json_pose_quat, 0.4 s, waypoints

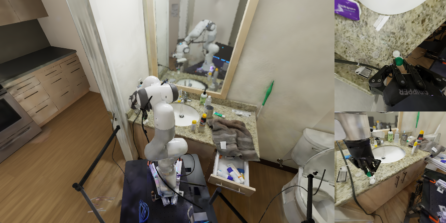R 510 145 63, 1 1 -100, -96 -26 -1, 31. Camera -487 50 1028, 73 -8 -67, -11 -99 0
{"arm": {"position": [0.510, 0.145, 0.063], "rotation": [0.006, -0.795, 0.606, -0.002], "gripper": 0.031}}

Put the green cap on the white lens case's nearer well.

{"arm": {"position": [0.514, 0.145, 0.061], "rotation": [-0.002, -0.793, 0.609, 0.001], "gripper": 0.000}}
